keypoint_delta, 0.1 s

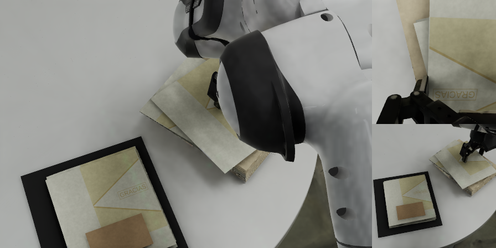R 97 969 697, -6 100 -6, -74 -9 -66, 88. Camera 1032, 0 84 55, 100 0 0

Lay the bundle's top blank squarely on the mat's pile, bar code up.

R492494490499501494495498500
